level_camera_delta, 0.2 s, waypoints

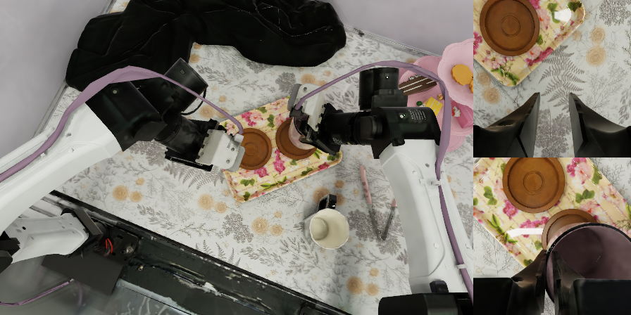R 142 625 178, -65 73 22, 35 3 94, 7. L -66 601 133, 52 83 -20, -35 -1 -94, 30. Camera 765, 0 98 21, 100 0 0

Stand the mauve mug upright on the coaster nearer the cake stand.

R496496500502498501493 L500500499500500500501
